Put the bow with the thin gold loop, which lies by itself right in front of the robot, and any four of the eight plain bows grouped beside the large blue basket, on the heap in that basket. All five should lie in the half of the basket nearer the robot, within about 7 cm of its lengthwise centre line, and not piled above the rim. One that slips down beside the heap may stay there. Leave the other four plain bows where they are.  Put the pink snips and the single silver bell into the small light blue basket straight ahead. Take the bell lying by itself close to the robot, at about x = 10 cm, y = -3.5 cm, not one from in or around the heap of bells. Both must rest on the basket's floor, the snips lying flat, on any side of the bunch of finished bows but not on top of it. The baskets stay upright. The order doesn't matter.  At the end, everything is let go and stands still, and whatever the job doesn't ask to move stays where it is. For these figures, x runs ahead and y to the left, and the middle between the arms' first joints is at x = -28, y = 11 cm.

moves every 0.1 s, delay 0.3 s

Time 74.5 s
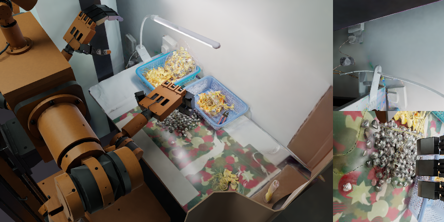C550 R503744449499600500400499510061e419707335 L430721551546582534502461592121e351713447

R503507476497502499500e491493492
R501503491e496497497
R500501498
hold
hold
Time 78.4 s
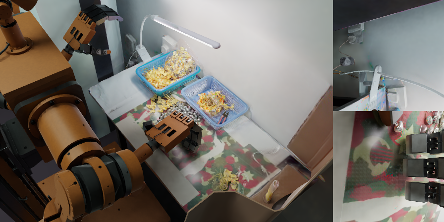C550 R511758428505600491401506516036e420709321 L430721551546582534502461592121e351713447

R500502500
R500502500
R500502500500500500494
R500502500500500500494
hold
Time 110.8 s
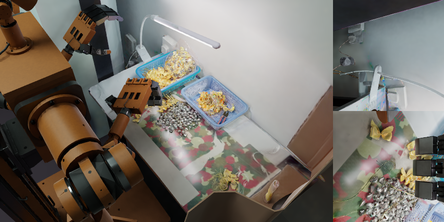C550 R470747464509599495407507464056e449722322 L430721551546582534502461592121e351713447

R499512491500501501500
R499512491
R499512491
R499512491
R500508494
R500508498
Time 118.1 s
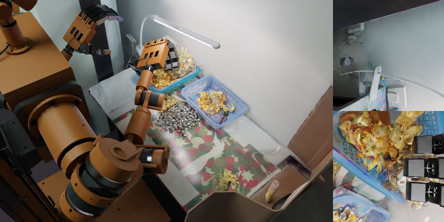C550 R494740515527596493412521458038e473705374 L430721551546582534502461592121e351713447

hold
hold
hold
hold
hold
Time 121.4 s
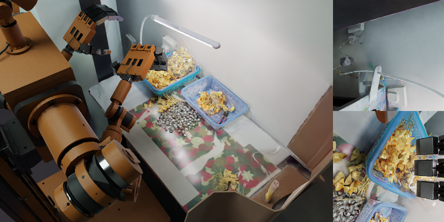C550 R474731496511599509402513482059e447713356 L430721551546582534502461592121e351713447

R493530459494514509500e476495485
R494519474496508505500e486497491
R497507490498503502500e495499497
R499501499
hold
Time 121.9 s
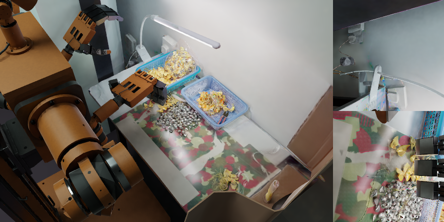C550 R471747474495600500401495510059e432712346 L430721551546582534502461592121e351713447

hold
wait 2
R500506502501500500488
R500511504501500500488
R501513504
R501513505
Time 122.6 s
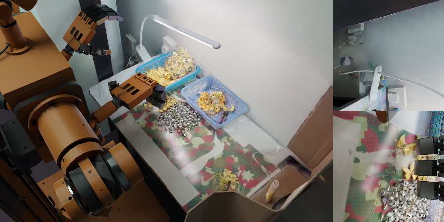C550 R470748474495600500401495511045e432712346 L430721551546582534502461592121e351713447

R500513505
R500510504
R501508502
R500508501
R500508500
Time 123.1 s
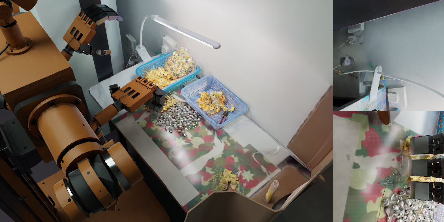C550 R471755476496600500401496511047e435713349 L430721551546582534502461592121e351713447

R500506500
R495503497
R490501493
R489500491
R488501491e498502493
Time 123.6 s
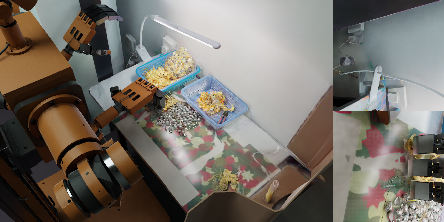C550 R470757476496600501401496511047e437714350 L430721551546582534502461592121e351713447

R492501494
R494501493500495500500
R493500490500489500500
R493502488500488500500
R493503488499488500500
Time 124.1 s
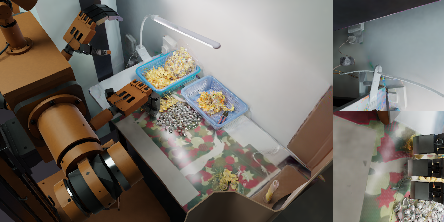C550 R466757473496600501400496508047e438715345 L430721551546582534502461592121e351713447

R493502487499487500500
R494502488500489500500
R494503488500488500500
R493502488500486500500
R495501489499489499500e515504480
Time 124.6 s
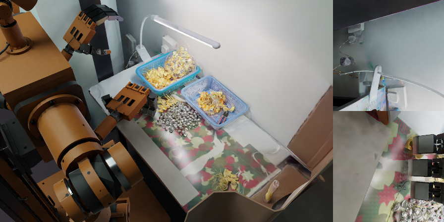C550 R461757466495600500401496484047e446721330 L430721551546582534502461592121e351713447

R499495495499495499500e498500490
R501490500
R501492501
R503494504500500499506
R506493507499500497506
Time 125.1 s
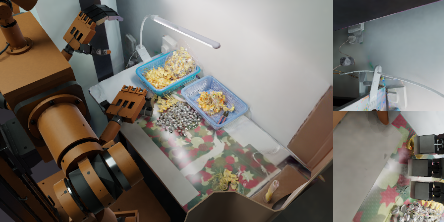C550 R460755463496600498404496472047e450722324 L430721551546582534502461592121e351713447

R507491509499500497500
R507491509499500497500
R505493507
R505493508499500498506
R507492509499500497506
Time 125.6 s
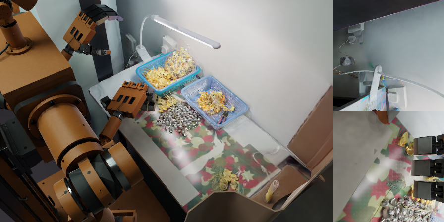C550 R462752466500600497404499472053e448722326 L430721551546582534502461592121e351713447

R507491509499500497500
R507491509499500496500
R505493508
R502497504
hold
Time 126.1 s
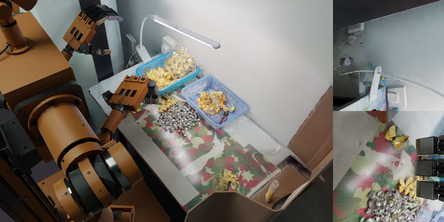C550 R466748470506600495404504472058e447721330 L430721551546582534502461592121e351713447

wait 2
R502505498500501500500
R504511497499502499500
R505513497499502499500
R505513497500502500500
R505513496500503500500
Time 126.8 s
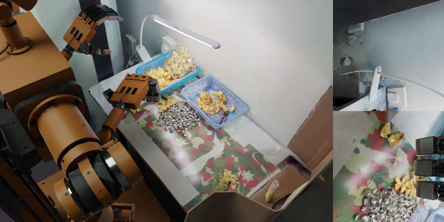C550 R467749471507600494404505473058e447721332 L430721551546582534502461592121e351713447

R505513496500503499500
R503507498
R501506500
R500509500
R500509500
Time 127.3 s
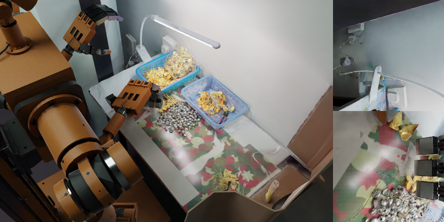C550 R469756469507600493403506477058e449721332 L430721551546582534502461592121e351713447

R501507500
R500504500500500500495
R501501499499500500495
R500500499499500500492
R500500500500500500492
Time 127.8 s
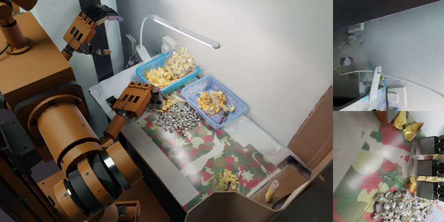C550 R469758470508600495403506477052e451722332 L430721551546582534502461592121e351713447

R500500500500500500493
R500500500500500500492
hold
hold
hold
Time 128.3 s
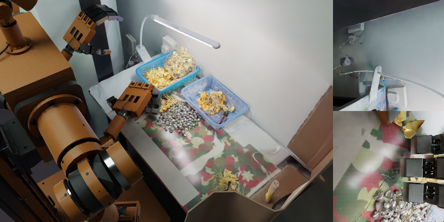C550 R470758470508599494403506477038e451722332 L430721551546582534502461592121e351713447

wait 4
R500494500
R500488500
R500489500
R499489500
R499487500
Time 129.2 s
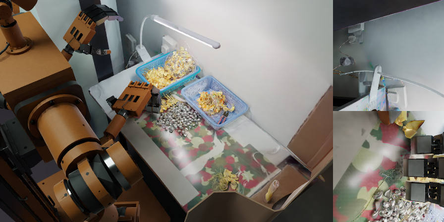C550 R470756469508599493403507477038e450721332 L430721551546582534502461592121e351713447

R499485500
R500486500
R500486500
R499485500
R499485500
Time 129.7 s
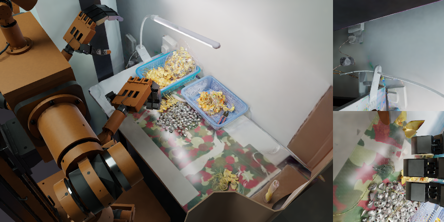C550 R470749469508599493403506477038e446720331 L430721551546582534502461592121e351713447

R499489501
R499489501
R499487500
R499486500
R499486500
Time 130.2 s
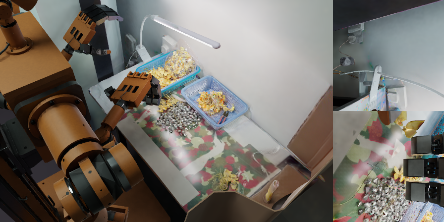C550 R470742469508599493403506477038e440719332 L430721551546582534502461592121e351713447

R499486500
R499486500e491496503
R500485500e491496503
R499489501
R498495501
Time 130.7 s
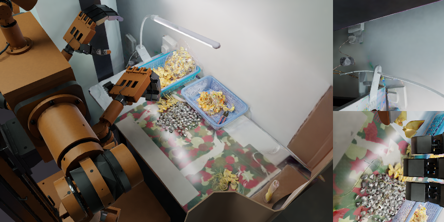C550 R470735469509599493403507477038e434716333 L430721551546582534502461592121e351713447

hold
hold
hold
R503500505500499499500e504501504
R513501519500497498500e514503516
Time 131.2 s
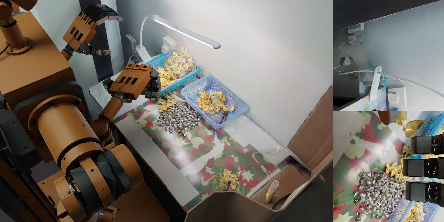C550 R469732469508599493403506477038e434716336 L430721551546582534502461592121e351713447

R524501534500494496500e526504531
R534501545498492495500e537502542
R540502549496491495500e543497549
R538500549495492500500e545491551
R536499542492493502500e542485549
R537501533489494499500e540481545
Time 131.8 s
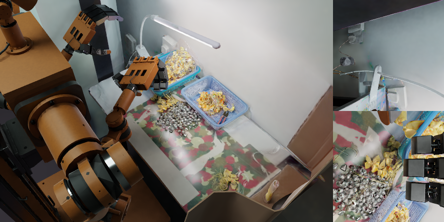C550 R482735487514599491407510466038e446715349 L430721551546582534502461592121e351713447

R532499523491496499500e531482535
R515497514496498501500e517488520
R505498505e507495507
R501498501
hold
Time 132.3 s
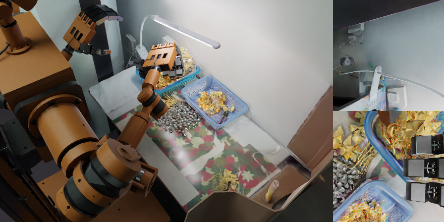C550 R498734502511597480410502457038e463709368 L430721551546582534502461592121e351713447

hold
hold
R501506501
R501512502499500501500
R502514502
R501506502500501500519
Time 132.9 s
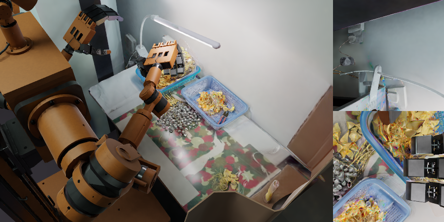C550 R497736502511597479410501457038e465708369 L430721551546582534502461592121e351713447

R501501501500501500519
Re504501499
Re505501498
R502500499
hold
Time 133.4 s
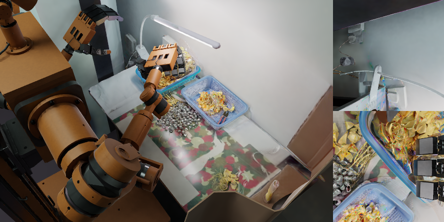C550 R497738503509597479409499458056e467708369 L430721551546582534502461592121e351713447

hold
hold
R500494500
R500488500
R500486500
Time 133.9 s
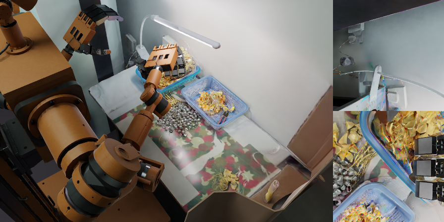C550 R498738503510597479410500457056e467708370 L430721551546582534502461592121e351713447

R499488500
R498489497500500500505
R497489494500500500505e498503496
R496489492e500504495
R498489492
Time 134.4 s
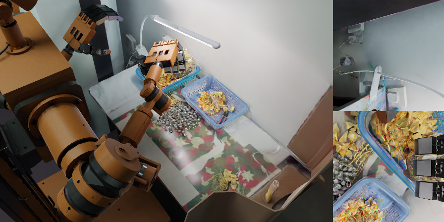C550 R498731503511597479410501457061e464707370 L430721551546582534502461592121e351713447

R497489492
R497489492
R497489493e503503495
R497492495e509504495
R501498497
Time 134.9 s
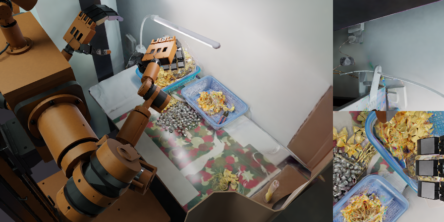C550 R496725499511597479410501457061e462708369 L430721551546582534502461592121e351713447

hold
hold
hold
R505506491500501499500e502506491
R512522469501506499500e500519468
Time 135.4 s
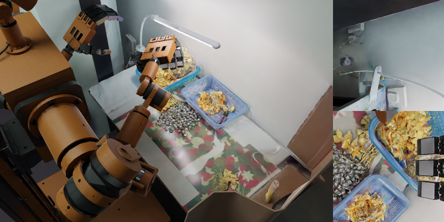C550 R495724497510597479409500458061e462711364 L430721551546582534502461592121e351713447

R513538443502509499500e494530441
R503546425502508497500e488531420
R483541422502504498500e485524412
R471529432502500499500e485513421
R475516455e489504447
R489507481e495501478
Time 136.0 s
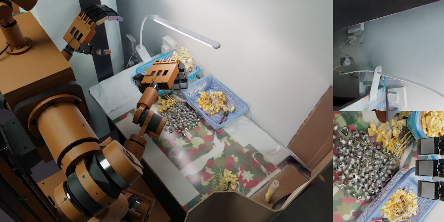C550 R493741466510598483406504467061e459720339 L430721551546582534502461592121e351713447

R498502496
hold
hold
hold
R501505502
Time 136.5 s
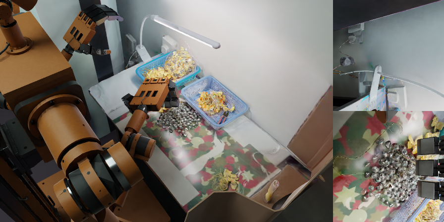C550 R488744458510598483406504466061e456722324 L430721551546582534502461592121e351713447

R502511504
R503513504
R502513504
R502513505
R502514505
R502513505
R501511503
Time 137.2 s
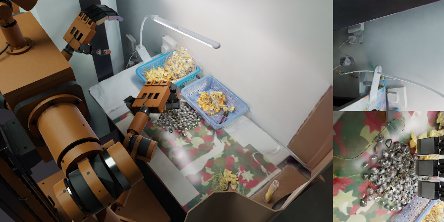C550 R489751460510598483406504467061e457723325 L430721551546582534502461592121e351713447

R501509501
R500507500
R500506500
R493503500
R487501501
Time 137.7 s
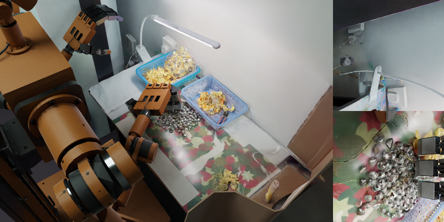C550 R490755462511598484406505467061e457723326 L430721551546582534502461592121e351713447

R485501501
R485501500
R485501500
R485501500
R489501500
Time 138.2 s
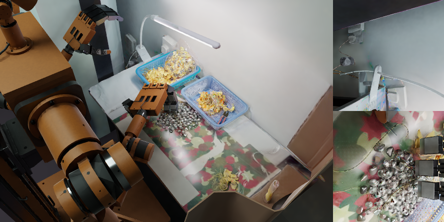C550 R485755462511598484406505467061e452722326 L430721551546582534502461592121e351713447

R489501499500502500500
R487500498500504500500
R484501497500505500500
R484501497500505500500
R484501497500505501500
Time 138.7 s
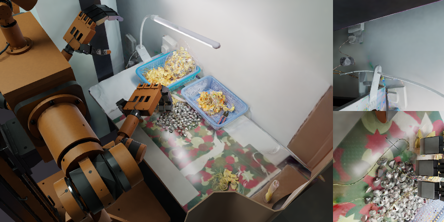C550 R479755462511598483405506469061e443719327 L430721551546582534502461592121e351713447

R485501497500506501500
R487501497500505501500
R487501498500504501500
R486501498500505500500
R484501497500506500500
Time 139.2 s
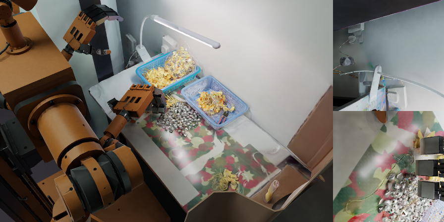C550 R471755461509598483403506478061e425712329 L430721551546582534502461592121e351713447

R484500497500505501500
R485500498500505501500
R485501498500506500500
R487501498500505501500
R494494500
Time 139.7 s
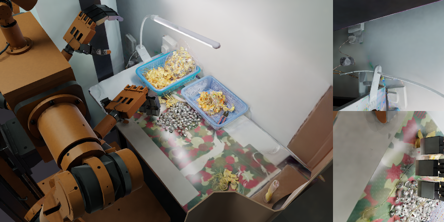C550 R464755459508598482401506488061e413703332 L430721551546582534502461592121e351713447

R500488502
R500492501
R502494504502497500500
R506493507503495500500
R508492509503494500500
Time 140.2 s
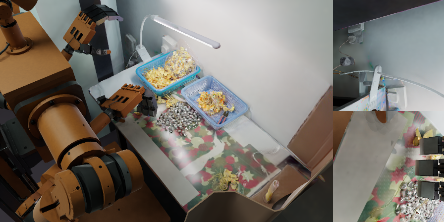C550 R462753459507598482400505492061e410701333 L430721551546582534502461592121e351713447

R508492509503494500500
R507494507503495500500
R506493507503495500500
R507492508503494500500
R508492509503494500500
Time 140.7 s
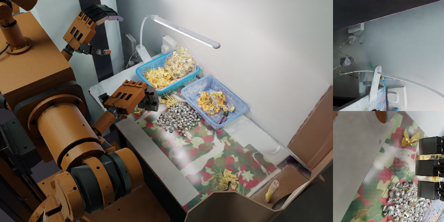C550 R465749463507599488402505482061e420708331 L430721551546582534502461592121e351713447

R508492509503494500500
R507493508503495500500
R504497504
hold
hold
